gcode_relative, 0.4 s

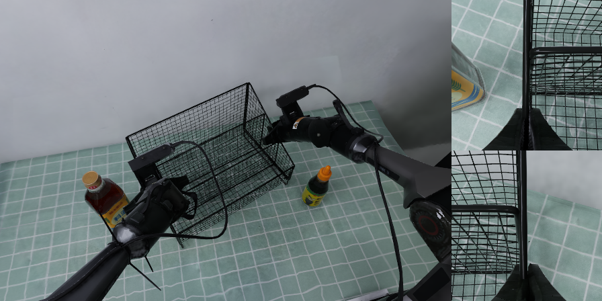R 477 -167 163, 65 23 -73, 33 -94 -1, 2. L 351 161 169, 53 20 -83, 34 -94 -1, 2. Camera 15 64 790, 55 -12 -83, -22 -98 0

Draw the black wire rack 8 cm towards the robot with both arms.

T1 G91 G1 X-18.8 Y-1.0 Z-1.0 A0.0 B0.0 C0.0 S0.0
T2 G91 G1 X-18.8 Y0.3 Z0.0 A0.0 B0.0 C0.0 S0.0
